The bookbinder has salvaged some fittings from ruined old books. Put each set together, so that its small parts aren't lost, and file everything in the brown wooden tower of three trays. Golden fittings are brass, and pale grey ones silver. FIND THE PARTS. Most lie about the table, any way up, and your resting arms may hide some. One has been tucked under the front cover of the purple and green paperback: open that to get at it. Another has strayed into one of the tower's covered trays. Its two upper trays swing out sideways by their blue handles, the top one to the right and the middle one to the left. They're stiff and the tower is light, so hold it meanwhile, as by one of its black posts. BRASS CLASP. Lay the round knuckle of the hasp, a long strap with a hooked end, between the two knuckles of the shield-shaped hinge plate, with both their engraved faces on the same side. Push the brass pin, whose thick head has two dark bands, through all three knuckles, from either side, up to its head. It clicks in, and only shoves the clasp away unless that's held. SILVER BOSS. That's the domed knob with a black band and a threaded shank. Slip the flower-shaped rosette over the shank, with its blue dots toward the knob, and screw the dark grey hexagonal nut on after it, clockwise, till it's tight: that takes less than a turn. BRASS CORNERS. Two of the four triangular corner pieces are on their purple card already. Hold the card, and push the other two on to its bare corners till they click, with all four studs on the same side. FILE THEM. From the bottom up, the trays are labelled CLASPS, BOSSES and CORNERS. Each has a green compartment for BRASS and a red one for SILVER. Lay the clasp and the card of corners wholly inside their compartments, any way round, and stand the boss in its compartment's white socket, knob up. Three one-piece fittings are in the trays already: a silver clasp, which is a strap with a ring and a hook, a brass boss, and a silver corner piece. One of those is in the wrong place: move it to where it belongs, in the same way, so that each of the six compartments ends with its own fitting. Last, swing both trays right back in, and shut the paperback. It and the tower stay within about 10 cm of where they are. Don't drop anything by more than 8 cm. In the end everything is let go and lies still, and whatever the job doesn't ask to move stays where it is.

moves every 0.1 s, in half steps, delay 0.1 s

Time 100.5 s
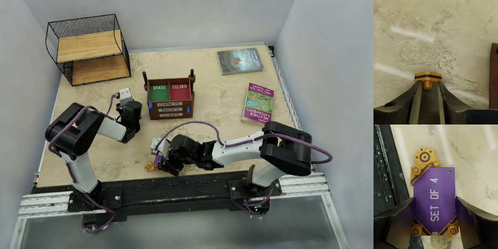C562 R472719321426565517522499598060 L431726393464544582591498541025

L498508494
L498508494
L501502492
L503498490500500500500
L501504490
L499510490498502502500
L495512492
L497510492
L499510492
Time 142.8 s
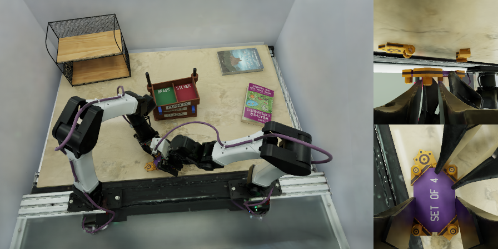C562 R471718321425564518523498597060 L471722330530582451582504557024

R504504496 L468464502504502504500
R504504496 L444450496
R504504496 L424444490
R502504496 L435462487
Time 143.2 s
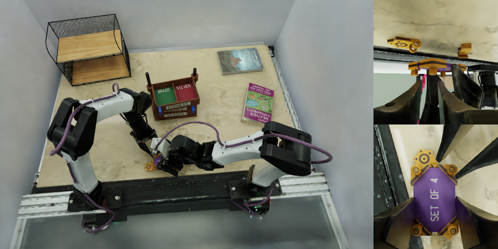C562 R472719321426564518523498597060 L465715332530584454581502558024

R499478514498508496490 L431482481498506504516
R496450532498518496490 L428500475496508506516
R492424550500528496490 L416506474496510506512
R490428549502528500490 L426506475496508506500
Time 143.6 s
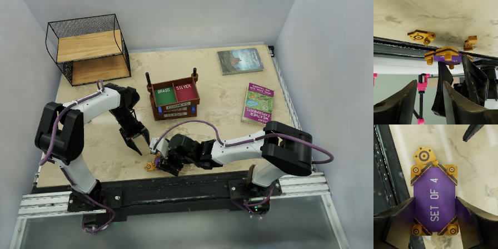C562 R471715323428566520525499597060 L456712333530585456581502559040

R500434552502532496490 L437506479504512506500
R508446553499534490490 L449508482510518507500
R510438561499538486490 L451510484514520507500
R506444555501532490490 L459510487510516507500
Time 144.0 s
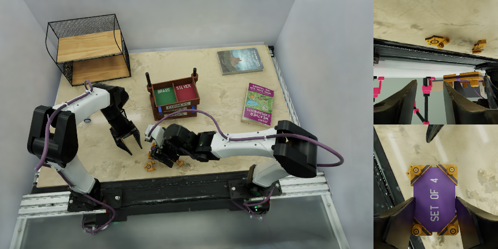C562 R469703330431567529537498593060 L449711333527588460583499555040

R510446559501534490490 L461514491513516509500
R516458561497536486490 L462516493517518509500
R517454571495540486490 L462516497523520510500
R512452583493540485490 L464518503527522510500
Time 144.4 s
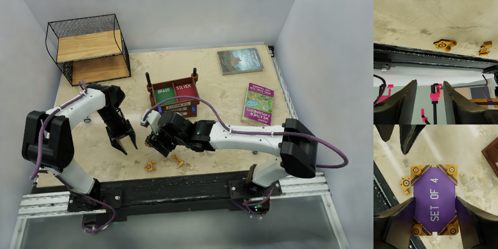C562 R468692339437567538550498587060 L444710333522591466587497550040

R518464588491540485490 L463520507529522510500
R522476588489538483490 L465522510529522510500
R526488590487538483490 L467522510529522510500
R526494590485534483490 L471522512529522510500
